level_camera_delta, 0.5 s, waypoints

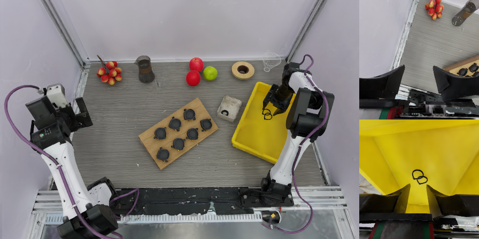R 405 905 568, -1 99 16, 84 9 -53, 50. L -395 698 404, -20 63 75, 95 -5 30, 84. Camera 951, -2 87 50, 100 2 0

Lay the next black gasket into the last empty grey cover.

R504506493497500499501
